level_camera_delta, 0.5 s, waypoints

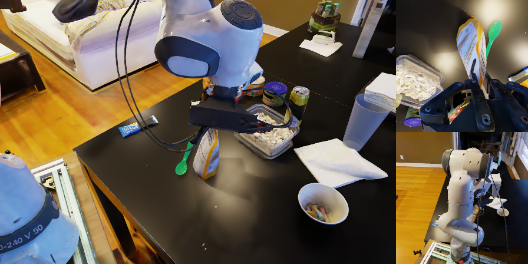R 32 455 538, -10 94 33, -99 -13 9, 15. Camera 623, -1 67 75, 100 1 0

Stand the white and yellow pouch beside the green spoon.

R500499498500499500540
